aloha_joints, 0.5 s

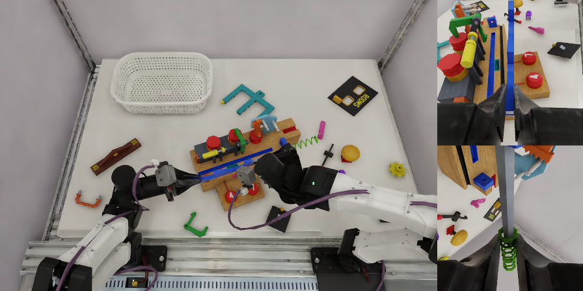R joints 63 69 50 -33 45 -64, 250 -127 194, 82 7 -57, 52 33 79, 20. L joints -12 46 4 41 62 10, 186 118 144, 29 -96 0, -95 -28 -14, 9. Camera -182 46 958, 50 1 -86, 1 -100 -1
[-0.205, 0.810, 0.077, 0.708, 1.078, 0.169, 0.10, 1.096, 1.199, 0.874, -0.579, 0.783, -1.122, 0.22]

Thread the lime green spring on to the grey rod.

[-0.205, 0.810, 0.077, 0.708, 1.078, 0.169, 0.00, 1.100, 1.203, 0.882, -0.589, 0.789, -1.114, 0.08]
